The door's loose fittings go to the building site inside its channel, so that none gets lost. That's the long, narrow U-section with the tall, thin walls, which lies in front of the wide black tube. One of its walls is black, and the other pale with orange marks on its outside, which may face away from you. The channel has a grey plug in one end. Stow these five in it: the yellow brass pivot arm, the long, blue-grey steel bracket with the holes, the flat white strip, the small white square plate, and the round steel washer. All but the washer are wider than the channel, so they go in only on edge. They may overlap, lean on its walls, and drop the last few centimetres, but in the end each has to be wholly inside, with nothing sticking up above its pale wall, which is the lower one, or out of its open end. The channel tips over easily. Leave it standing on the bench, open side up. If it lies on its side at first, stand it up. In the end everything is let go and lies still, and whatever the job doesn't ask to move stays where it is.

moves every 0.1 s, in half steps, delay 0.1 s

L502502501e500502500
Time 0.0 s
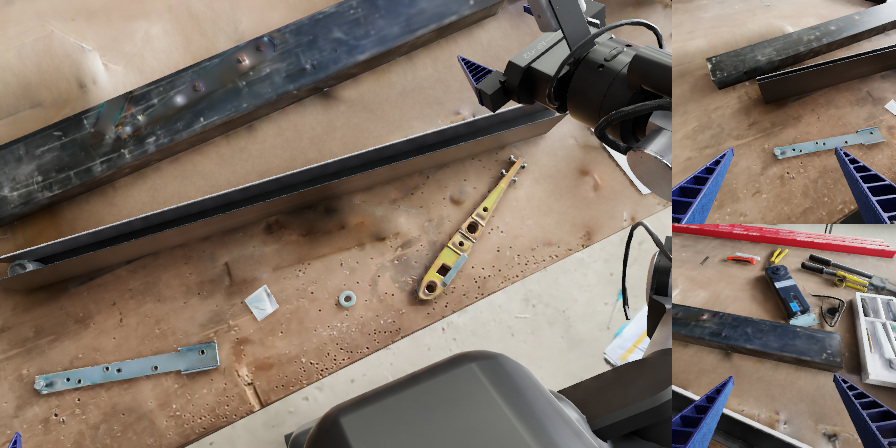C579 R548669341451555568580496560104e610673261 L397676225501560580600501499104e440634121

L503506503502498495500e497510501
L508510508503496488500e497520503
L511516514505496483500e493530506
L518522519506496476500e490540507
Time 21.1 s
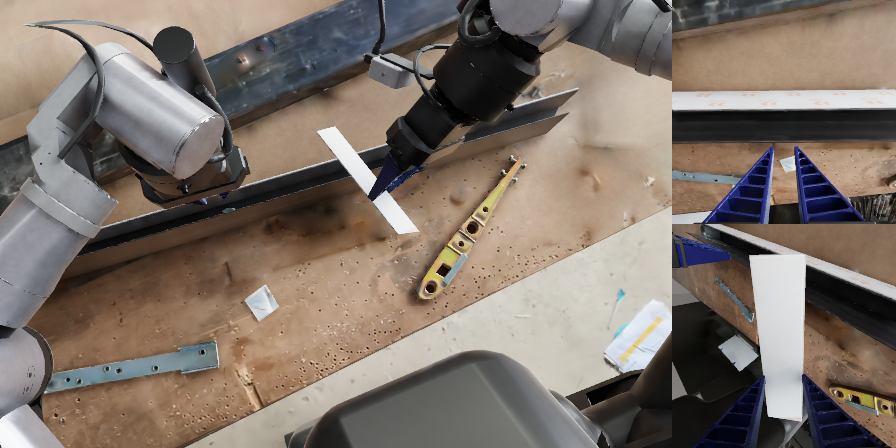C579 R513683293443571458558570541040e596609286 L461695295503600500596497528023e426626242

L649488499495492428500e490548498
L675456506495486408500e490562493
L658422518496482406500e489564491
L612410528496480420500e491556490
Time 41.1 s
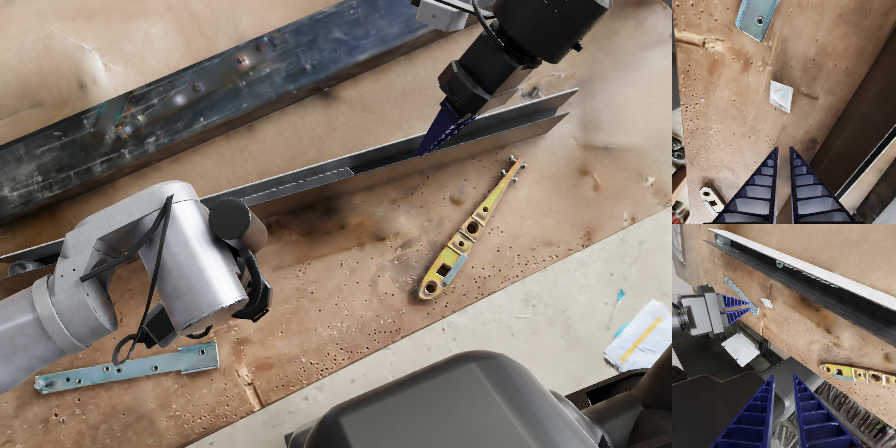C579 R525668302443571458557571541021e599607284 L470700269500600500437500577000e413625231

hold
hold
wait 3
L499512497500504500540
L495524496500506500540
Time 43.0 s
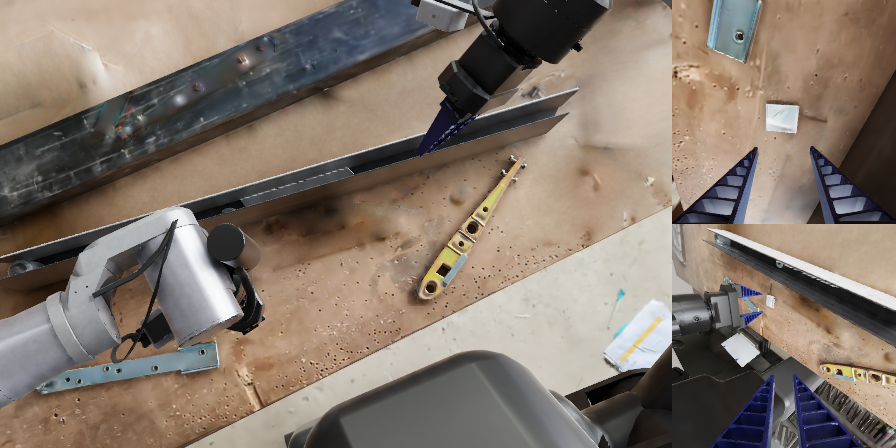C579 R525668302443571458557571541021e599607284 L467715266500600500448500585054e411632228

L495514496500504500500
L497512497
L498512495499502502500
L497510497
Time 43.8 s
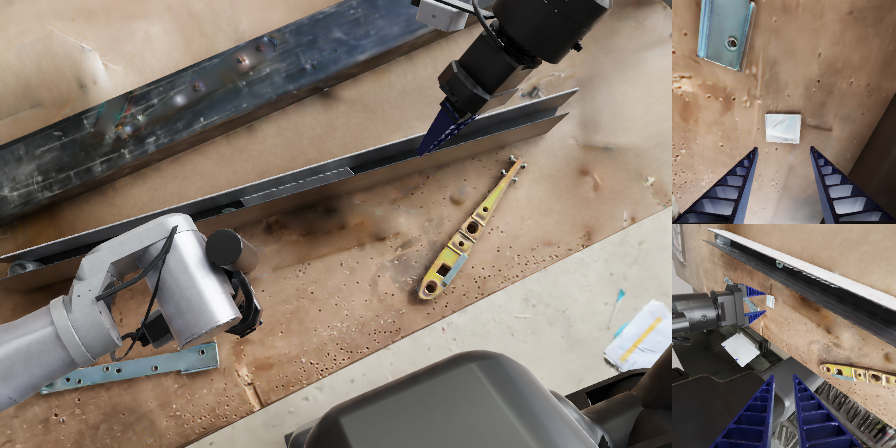C579 R525668302443571458557571541021e599607284 L466718265500600500450500587054e410634228

L499508497500504500500
L499508497
L497508497
L497508497
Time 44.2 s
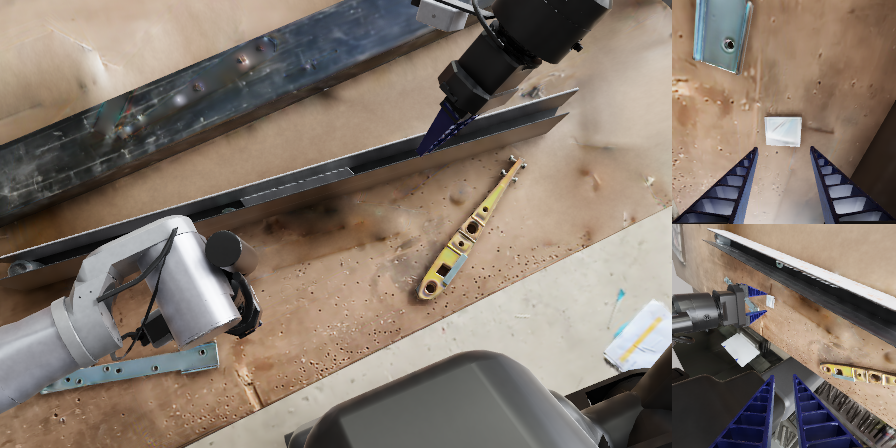C579 R525668302443571458557571541021e599607284 L465720265501600500451500587054e410635228

L499508497
L499508497499502502500
L499508497
L499506497500504500500
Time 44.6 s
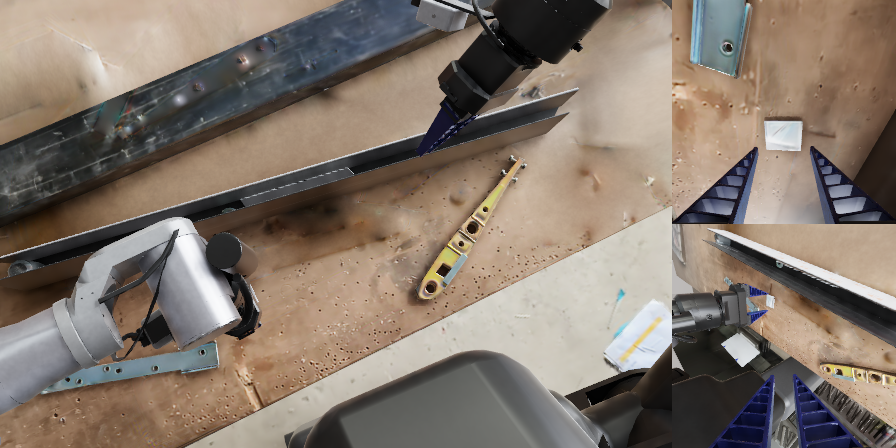C579 R525668302443571458557571541021e599607284 L465721265500600500452500588054e410635227

L499504497
hold
hold
hold
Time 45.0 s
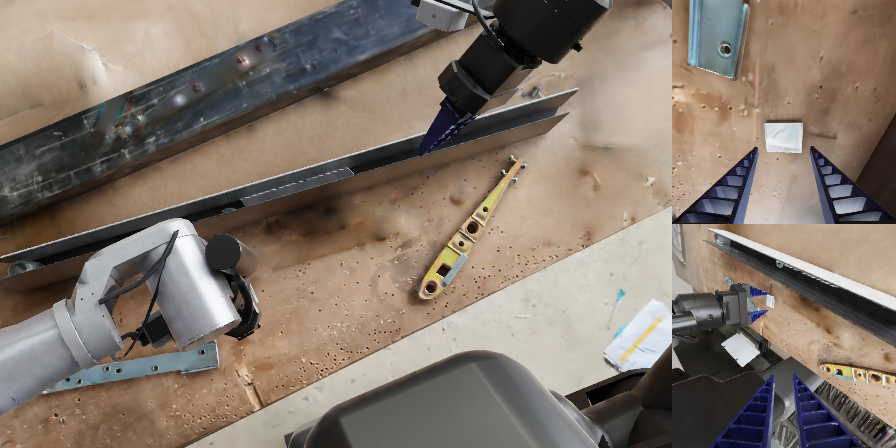C579 R525668302443571458557571541021e599607284 L465721265500600500453500588054e410636227

L500504500
L500506500
L500508500
L502508501
L503504499
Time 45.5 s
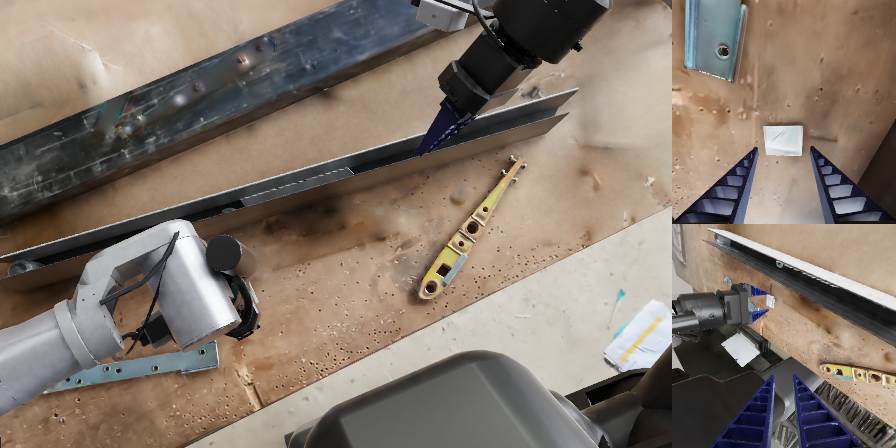C579 R525668302443571458557571541021e599607284 L465723265500600500453500588054e410636227

L503504499
L500506500
L503508499
L502508501
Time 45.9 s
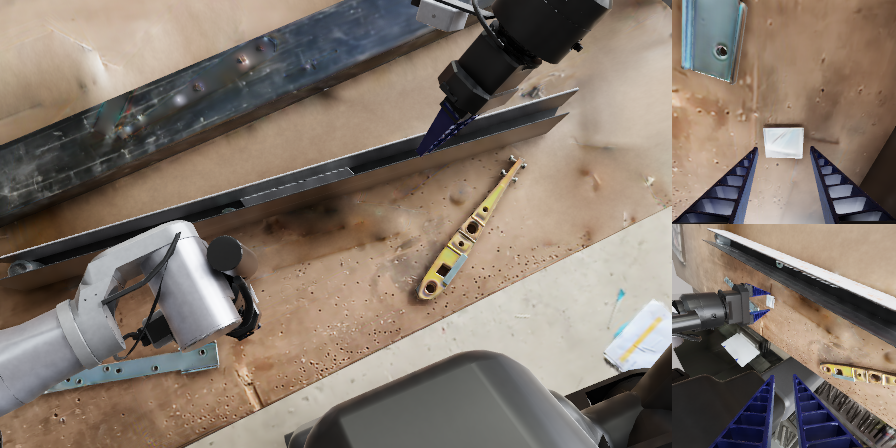C579 R525668302443571458557571541021e599607284 L465724265500600500453500588054e410637227

L502508501
L500506500
L501506498
L502508501
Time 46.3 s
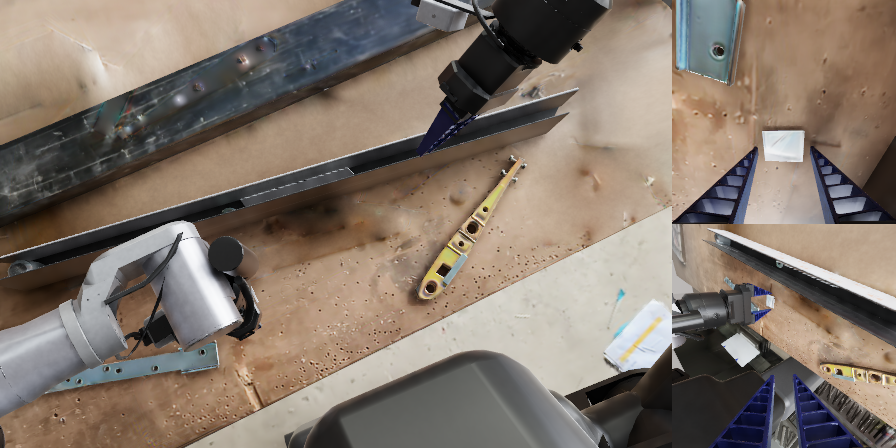C579 R525668302443571458557571541021e599607284 L465725265500600500453500588054e410637227

L500500500
hold
L500498500
hold
L500500500500500500494
L500500500500500500494
L499498502500500500488
L499498502500500500488
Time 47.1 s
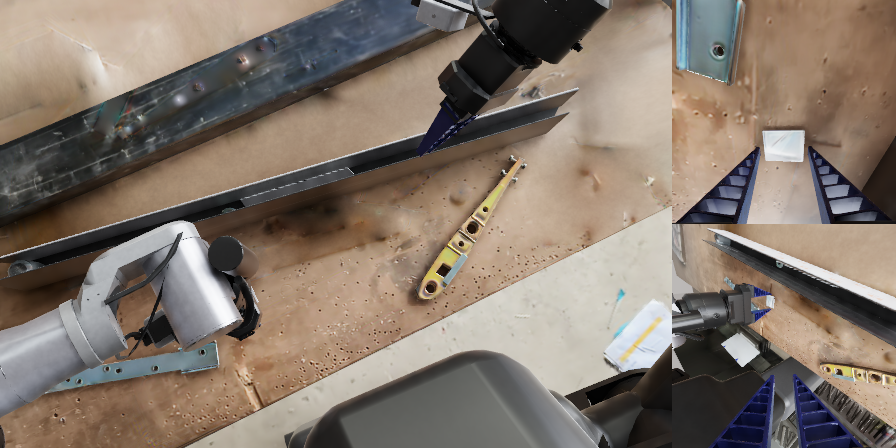C579 R525668302443571458557571541021e599607284 L465725265500600500453500588046e410637227

L499500502500500500488
L500500500500500500488
L500500500500500500488
L500500500500500500494
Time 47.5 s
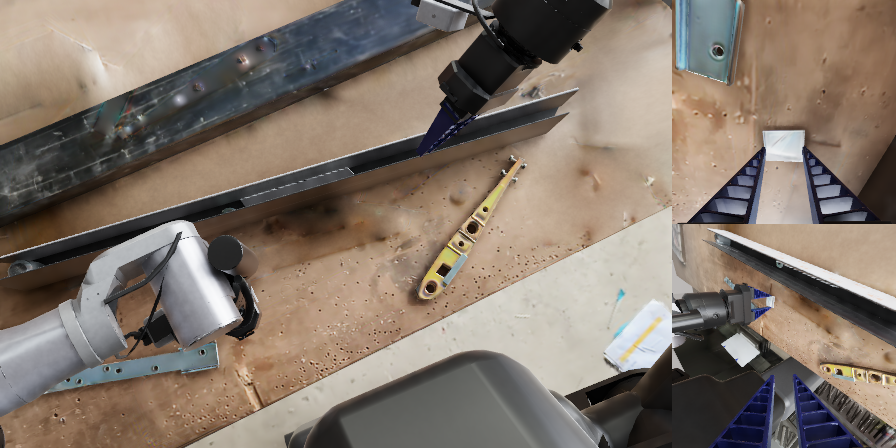C579 R525668302443571458557571541021e599607284 L465725265500600500453500588038e410637227

L500500500500500500494
L500500500500500500494
L500500500500500500504
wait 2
L500492500
L500486500
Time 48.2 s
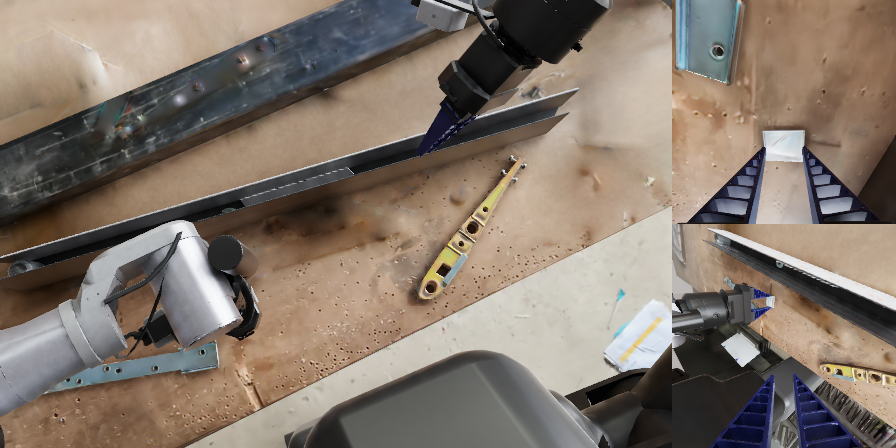C579 R525668302443571458557571541021e599607284 L465724265500600500453501588038e410637227

L500490500
hold
hold
hold
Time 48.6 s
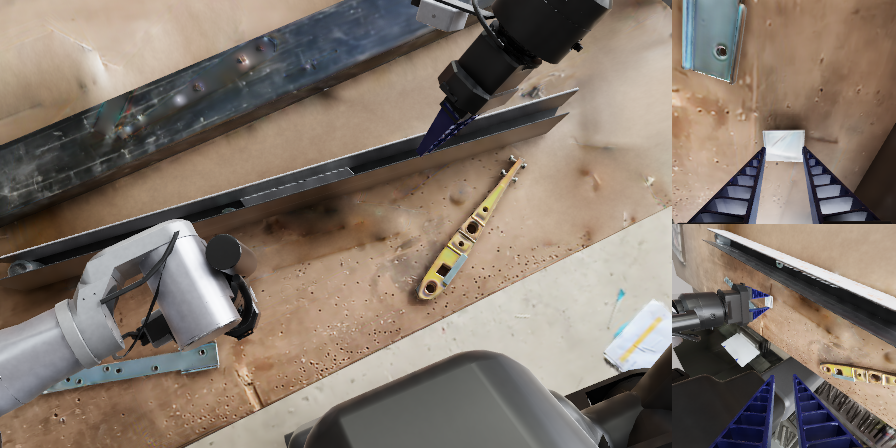C579 R525668302443571458557571541021e599607284 L465723265500600500453500588038e410635227

L500476500
L500452500
L502432505
L501424503
L500418504
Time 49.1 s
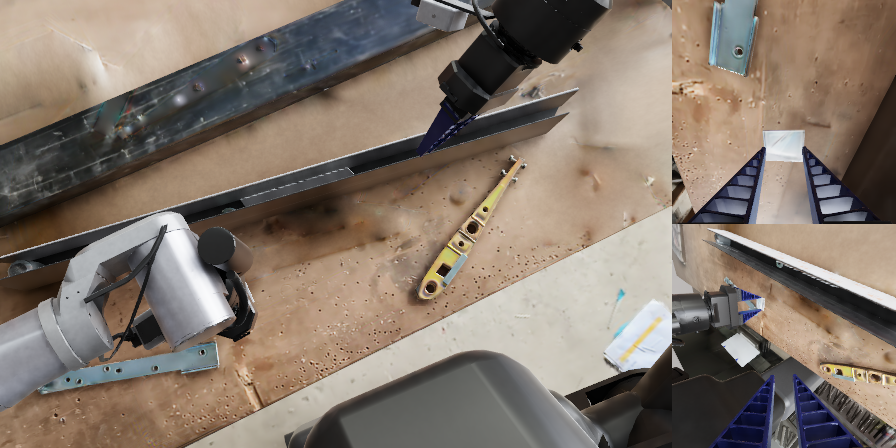C579 R525668302443571458557571541021e599607284 L465710264500600499453501588038e410630227

L500418504
L500452504
L500486504
hold
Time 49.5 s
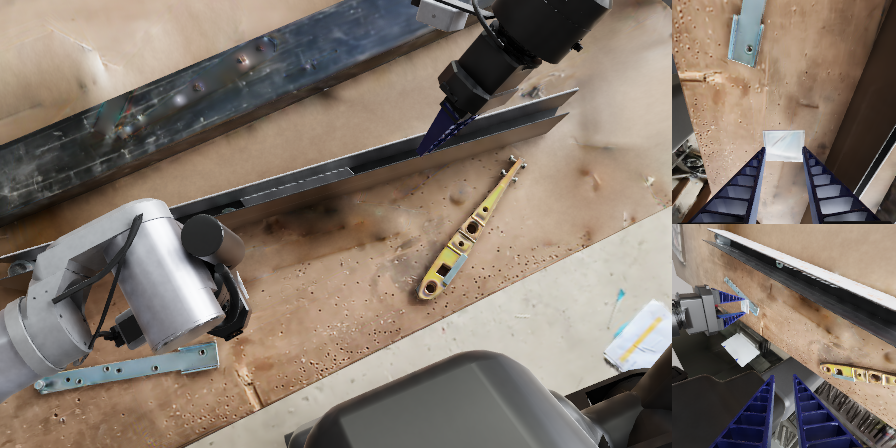C579 R525668302443571458557571541021e599607284 L465700265500600500453500588038e409624226

hold
L504502506504504500500e500500500
L517502525513516495500e500498500
L533498548526534492500e500496500
L548492565536546492500e500494500
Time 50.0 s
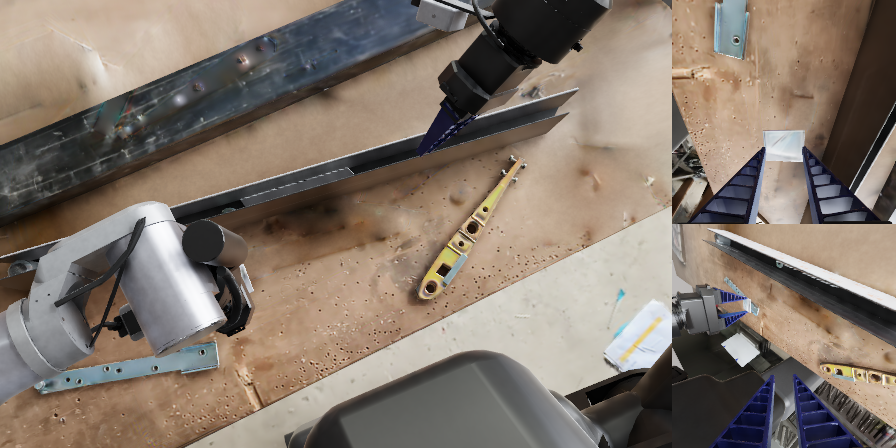C579 R525668302443571458557571541021e599607284 L469700271504599510465492593038e409624226

L562484571545558492500e501494498
L576472571552568492500e499494497
L582460561553570493500e499494497
L587454545554570498500e499492497
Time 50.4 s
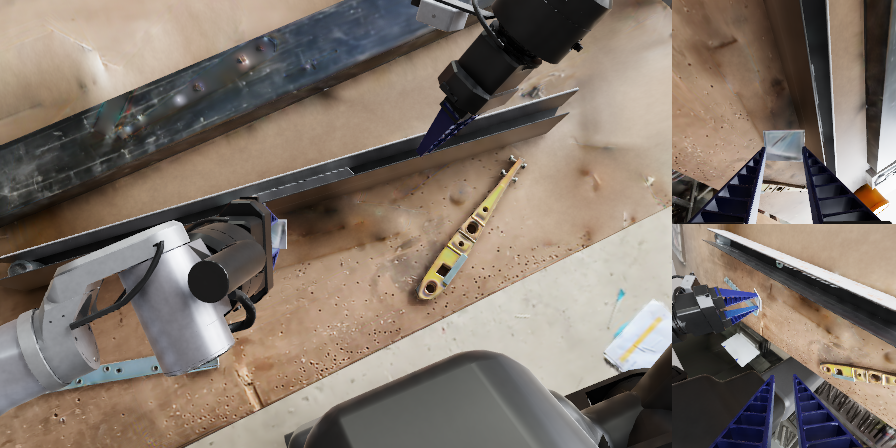C579 R525668302443571458557571541021e599607284 L484694286523589540510457590038e409623225

L584452528551566499500e501494498
L577454514544556500500e501494498
L557464505534542502500e500496500
L537478497522526501500e500498500
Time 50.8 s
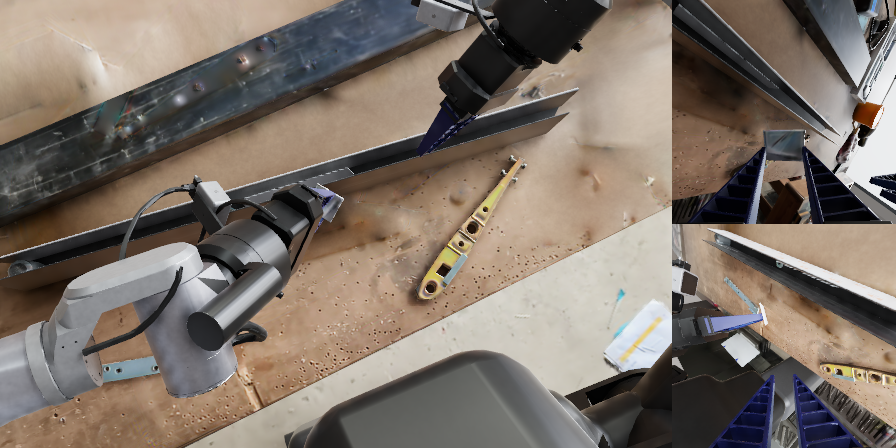C579 R525668302443571458557571541021e599607284 L500684291543573554543431559038e409621225

L515494496507510499500e500500500
hold
hold
hold
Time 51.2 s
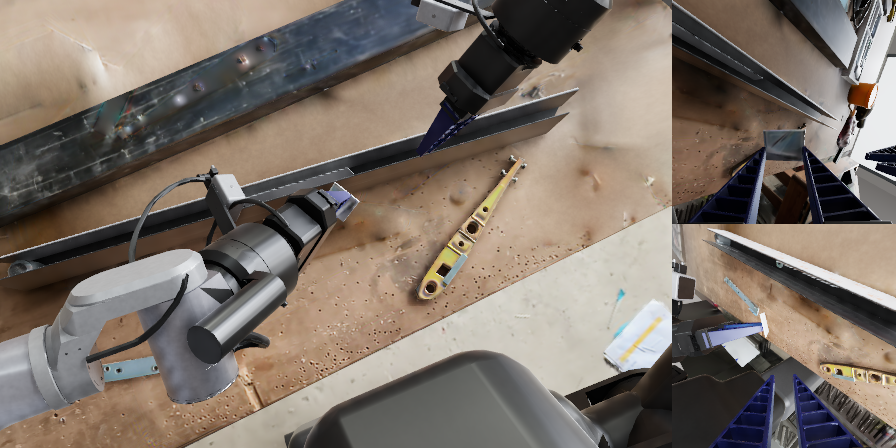C579 R525668302443571458557571541021e598607284 L502683290545571554545429554038e409621225

hold
R487506499500496500500e488502508
R453518497503486499500e453508527
R417532489503474499500e413518542
R399538481500470500500e391526543
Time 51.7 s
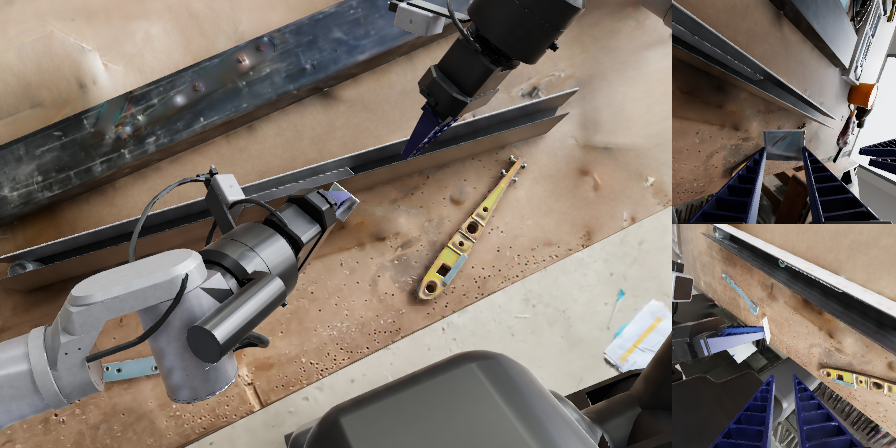C579 R516671301448571453553570548021e590609288 L502683290545571554545429554038e409621225

R406538476499474502500e398528533
R436526480499482502500e433520518
R475512493499494502500e471510507
R496502500
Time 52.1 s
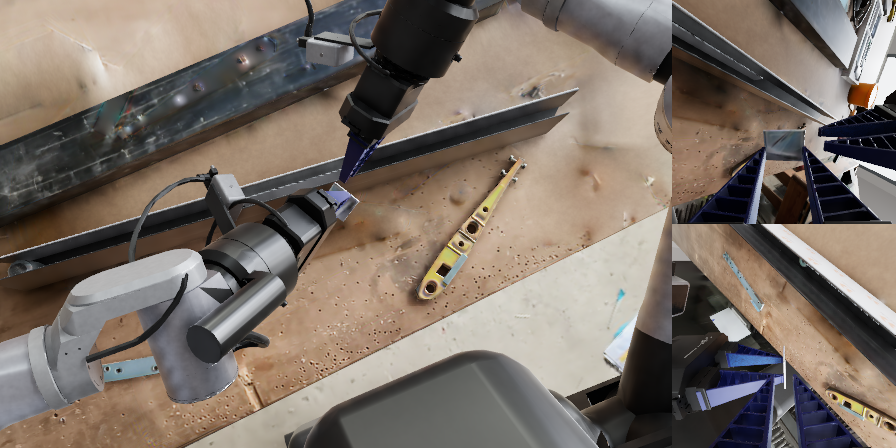C579 R502677297454571446545571555021e575613293 L502683290545571554545429554038e409621225

hold
hold
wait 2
R496508494
R490518487
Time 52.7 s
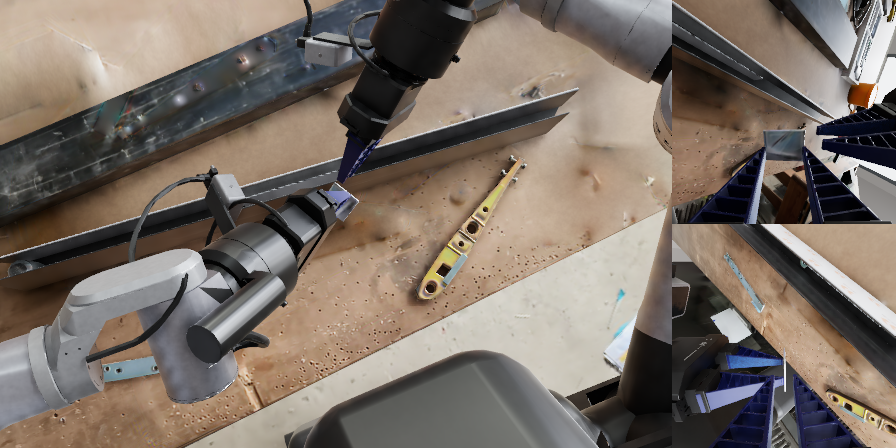C579 R501677297453571447545571555021e575613293 L501683290545571554545429554038e409621225

R489522484
R493520486
R495512491499498497479
R500506496499498497479
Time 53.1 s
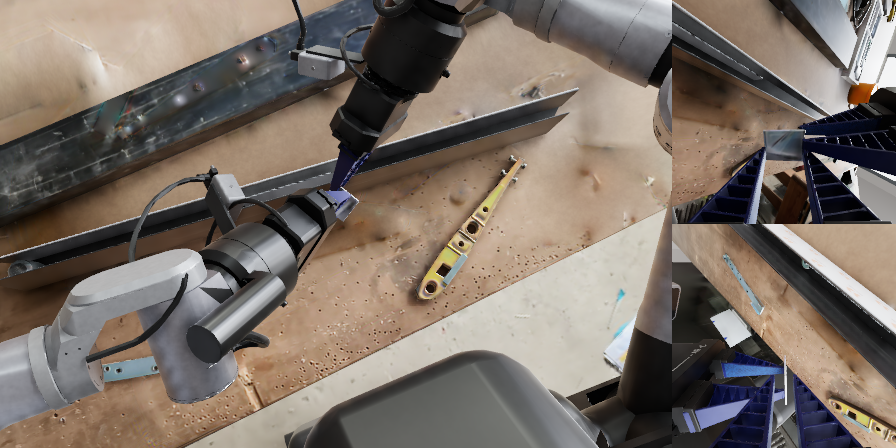C579 R500680294454571446545571555008e575614293 L501683290545571554545429554038e409621225

R500504500500500500493
Re505512502
R499502497
R499502497
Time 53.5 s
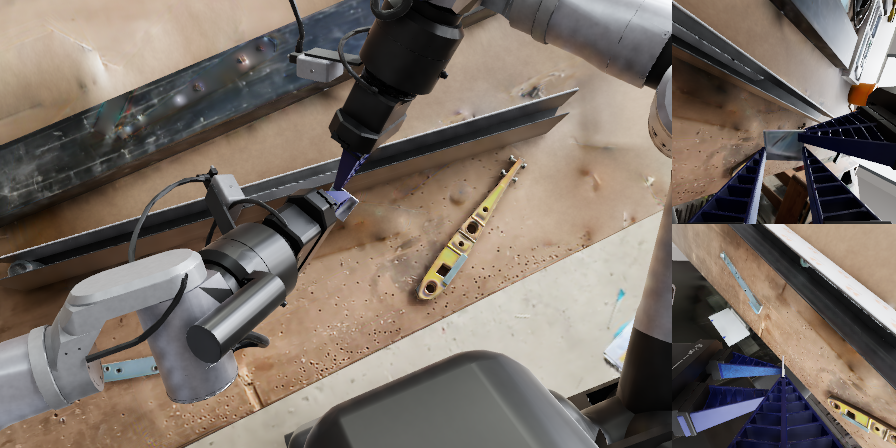C579 R500681295454571446545571555001e575614293 L501683290545571554545429555038e409621225

L500498500500500500517
L499496497500500500517
L494488493500500500510
L489480486
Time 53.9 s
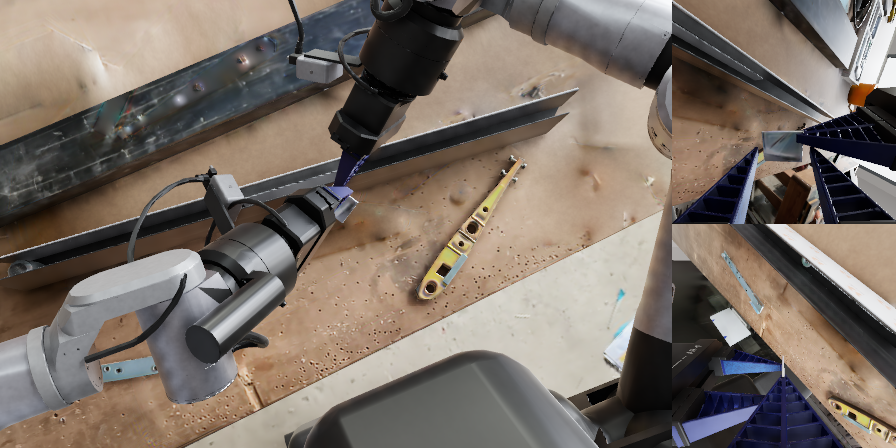C579 R500681294454571446545571555001e575615294 L501682290545571554545430555054e409620224

L488478484
L489478484
L490480483
L489480484
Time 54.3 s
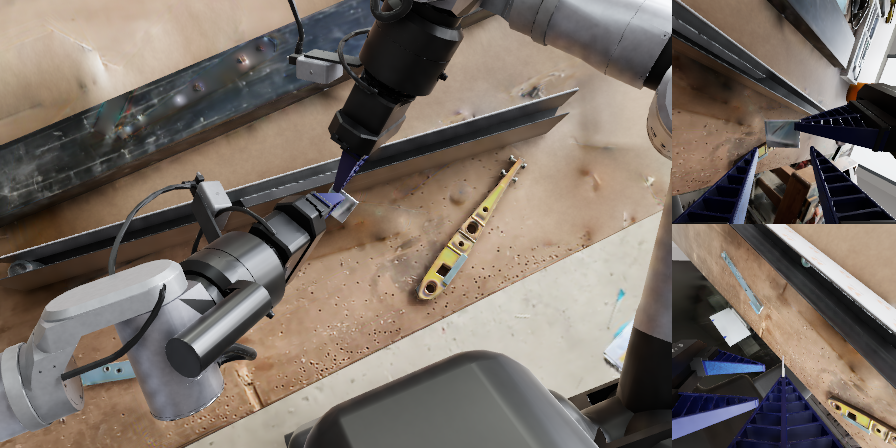C579 R500681294454571446545571555001e575615293 L498678287545571554545429555054e406616218

R520468524 L472454464500500500494
R540436548 L456428446502500501494
R523450541 L473450468504500502492
R502484514 L495486491502500501495
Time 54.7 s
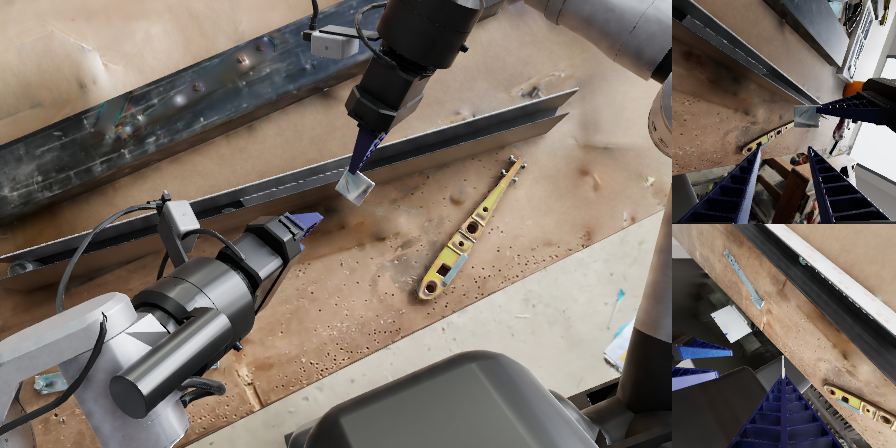C579 R505673300454571446545571554001e575614293 L492668279545571555545429554047e403611208

L502502496
hold
hold
hold
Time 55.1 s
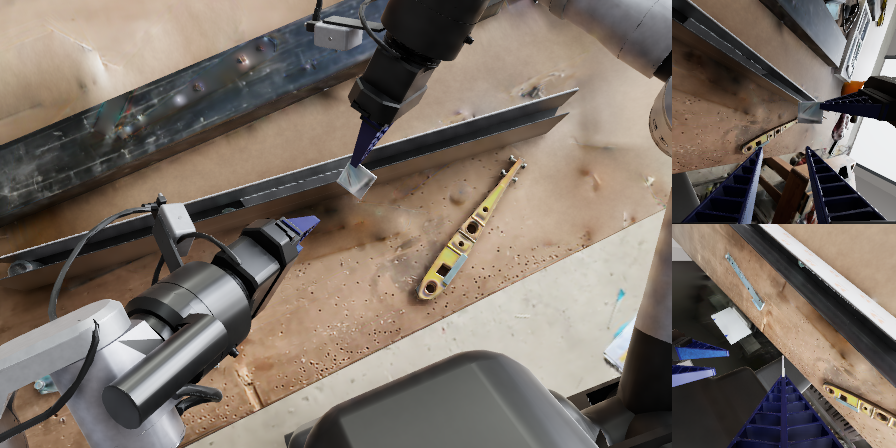C579 R505673300454571446545571554001e574613293 L492668279545571555545429555045e403610207

R498504499503496497499e494498499
R498518495513486495499e485494500
R495534491526472492499e474488499
R496546489534460487500e464484497
R494550495541450486500e454480495
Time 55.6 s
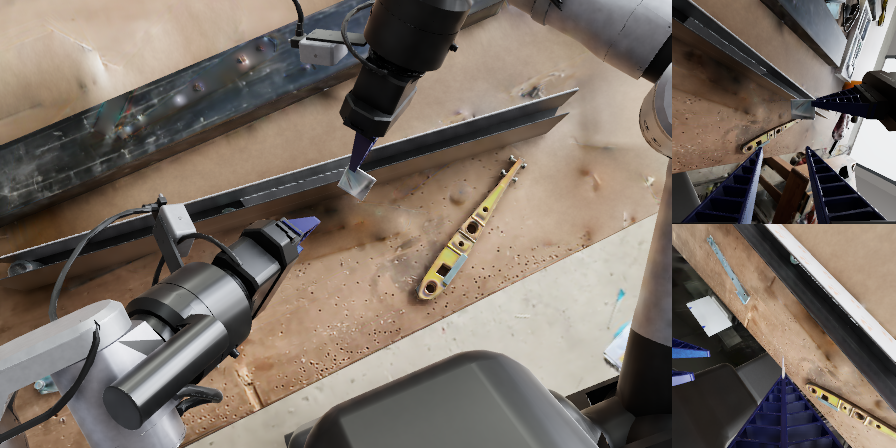C579 R505680299469582452537557573001e570611293 L492668279545571555545429555045e403610207

R491548505548444486499e451476491
R485540513551440488500e452474490
R480528520551436490499e454474486
R475518522545440492500e456476485
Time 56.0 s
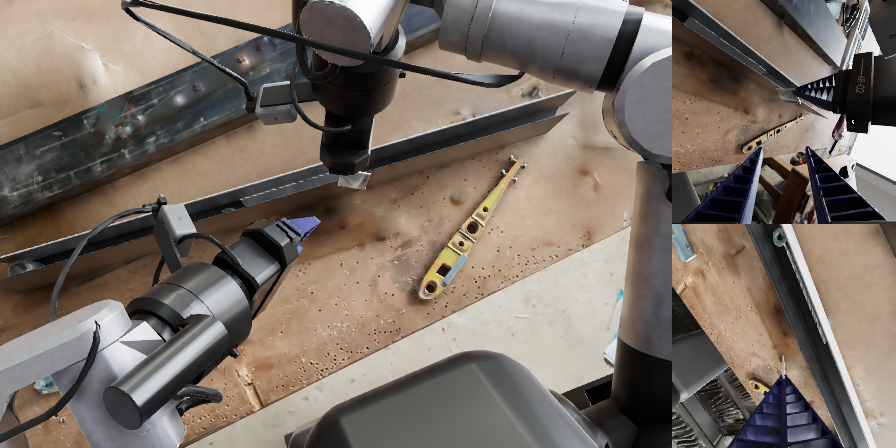C579 R502689303493597479502522598001e560606291 L492668279545571555545429555045e403610207

R473510521538448493499e463478486
R477504516528460495499e473484488
R484500511517476497500e484490493
R496500505507490499499e493496497
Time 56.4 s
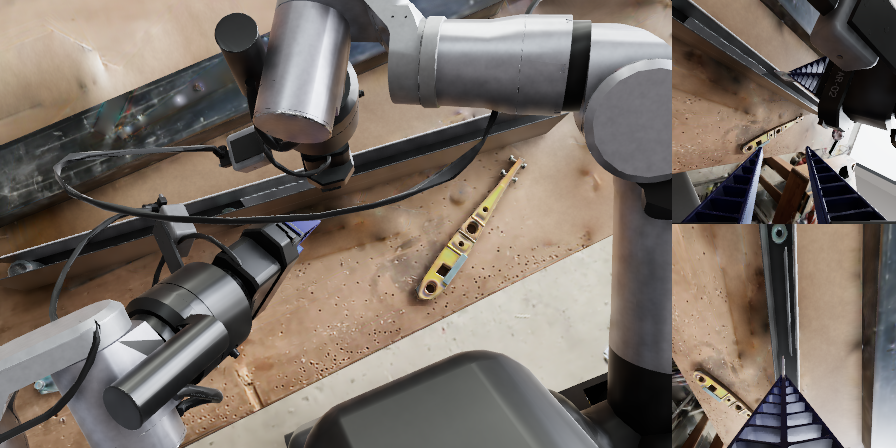C579 R497690307499600499473501596001e554603289 L492668279545571555545429555045e403610207

hold
hold
hold
hold
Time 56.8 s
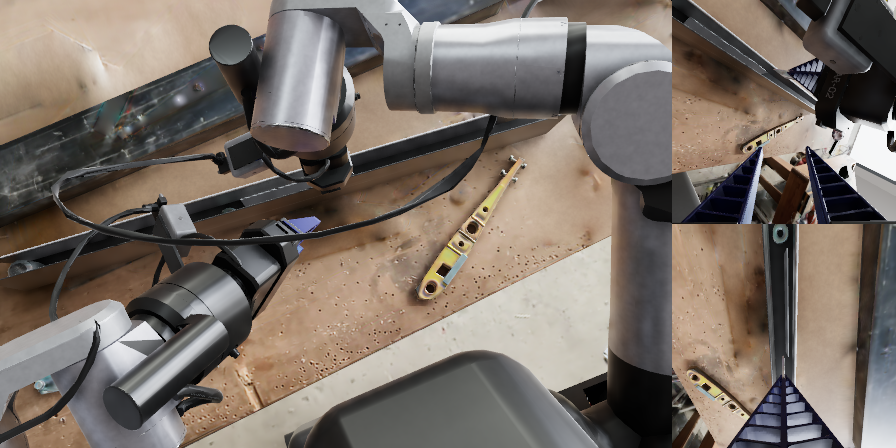C579 R497690307499600500472500596001e554603289 L492668279545571555545429555045e403610207

R500518500
R501536498
R503548493
R502546495
R502546496
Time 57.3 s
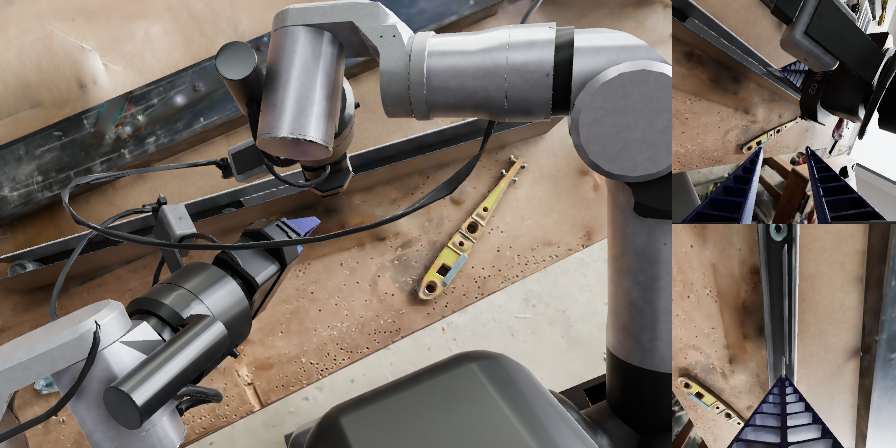C579 R497697307499600500472499596001e553606289 L492668279545571555545429555045e403610207

R503546497
R503546497
R502546496e497536512
R502528496498502499514e500530509
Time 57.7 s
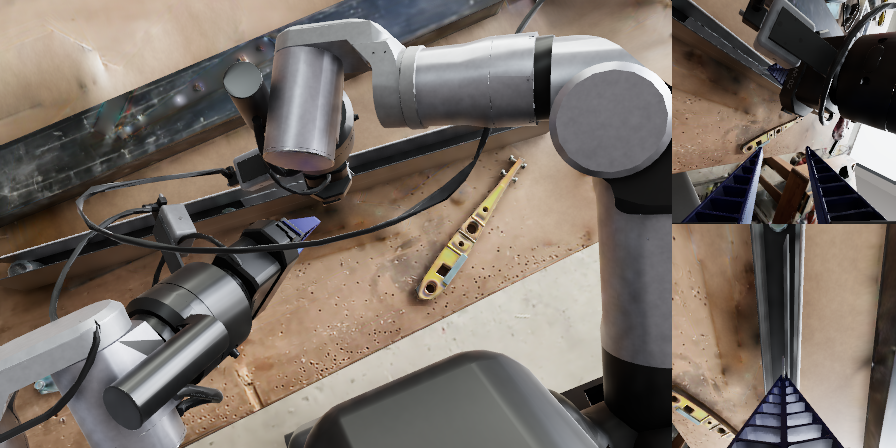C579 R497707307499600501472499596001e552609291 L492668279545571555545429555045e403610207

R499508493498502499507
hold
R500500496
R499452497
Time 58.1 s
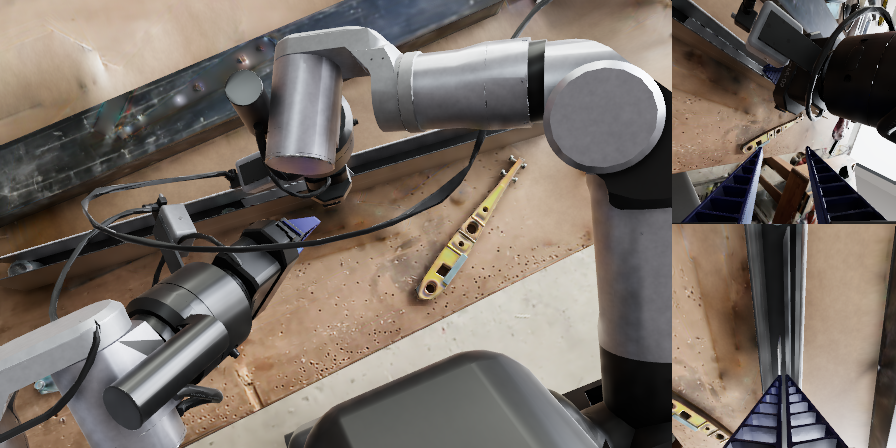C579 R497707307500600500472500596006e553610291 L492668279545571555545429555045e403610207

R499406497
R492382503501500503519e516456488
R497384503501500503519e513460486
R495432502501500503510
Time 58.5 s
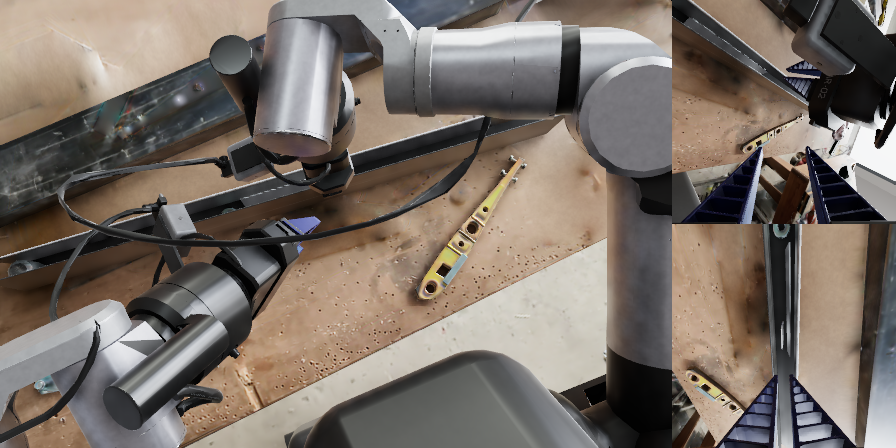C579 R498686306500600499472501596023e554605289 L492668279545571555545429555045e403610207

R495478502
hold
hold
L455534504488486503500e494506489
L340622495458450510500e481520459
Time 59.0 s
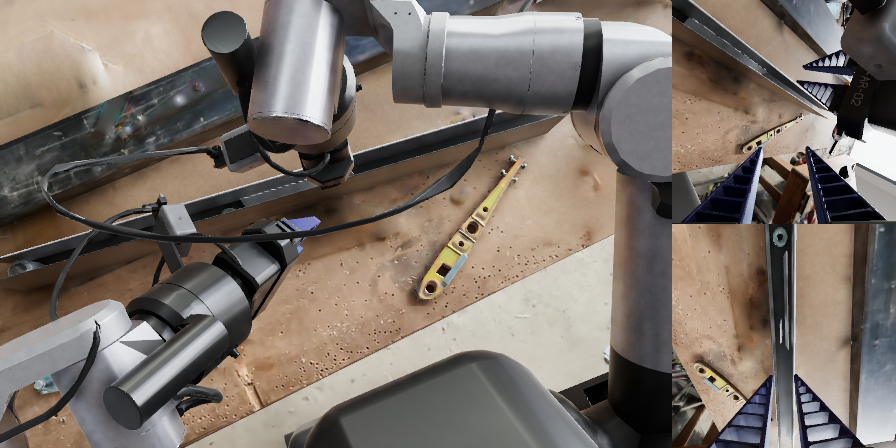C579 R497684306499600500472500596024e555602289 L489670279542573554544432558045e402612204

L217714438423412520500e471532422
L307648436444440512500e483522449
L314642371440440513500e488516442
L276662291421426520500e489514425
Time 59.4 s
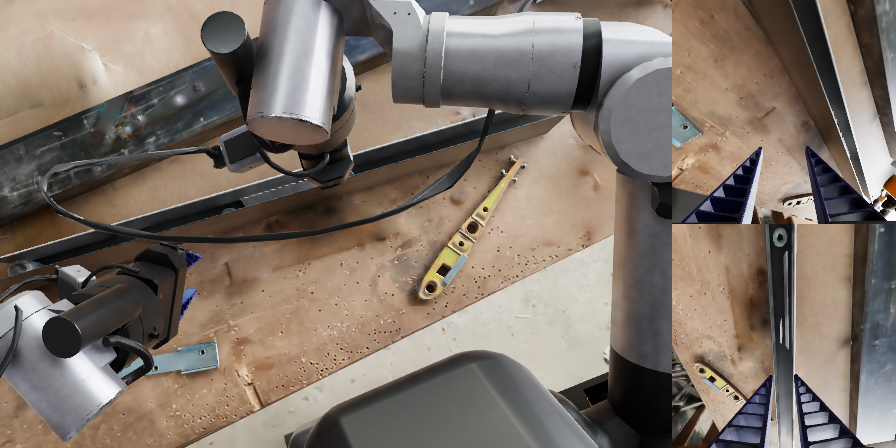C579 R497683306499600500472500596024e555602289 L443705264511595528511471595045e399615194

L355604344446450513500e494508449
L438542409473474506500e499502473
L470520454486486502500e500500485
L486510478494494499500
